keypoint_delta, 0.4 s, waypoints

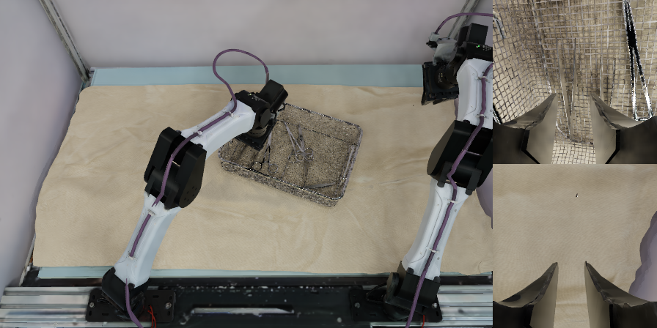R 499 819 700, 0 87 49, 100 -4 8, 26. L -4 906 613, -3 91 42, 87 23 -44, 31. Camera 934, -1 86 52, 100 1 0

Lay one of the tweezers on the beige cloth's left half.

R500500500496500500504500500 L496506497466495510520508483
